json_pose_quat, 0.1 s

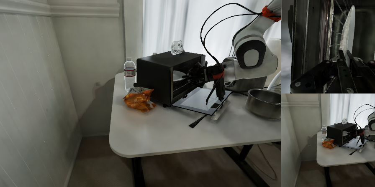R 639 316 108, 60 72 -34, 22 27 94, 5. Camera 18 666 366, 87 -16 -46, -18 -98 1
{"arm": {"position": [0.639, 0.316, 0.108], "rotation": [0.196, 0.277, 0.771, 0.539], "gripper": 0.005}}

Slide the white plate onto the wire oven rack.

{"arm": {"position": [0.641, 0.312, 0.108], "rotation": [0.197, 0.279, 0.771, 0.538], "gripper": 0.000}}
